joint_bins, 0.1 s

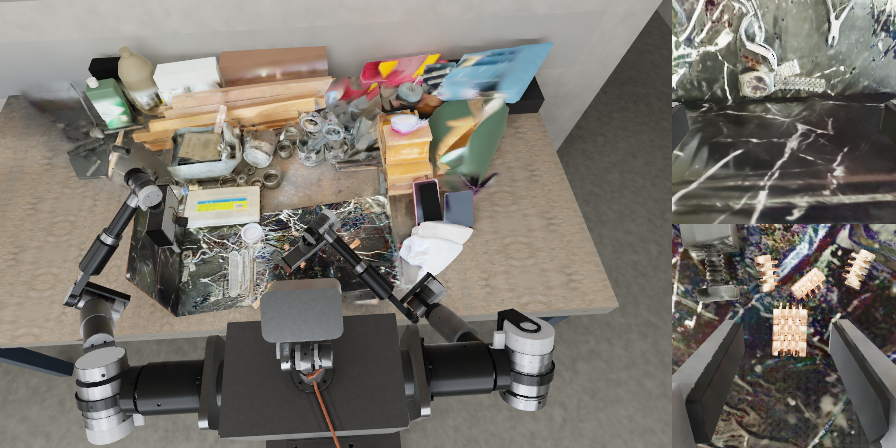R joints 136 -106 -129 -73 18 100 7, 444 68 50, 22 20 -96, 64 -77 -1, 35. L joints -130 -58 124 -113 -56 124 37, 475 425 199, -2 1 -100, -100 -4 2, 82. Camera -119 -48 1272, 49 -1 -87, -6 -100 -2

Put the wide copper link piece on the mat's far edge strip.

126 128 127 130 126 125 131 112 128 128 128 128 128 128 128 255
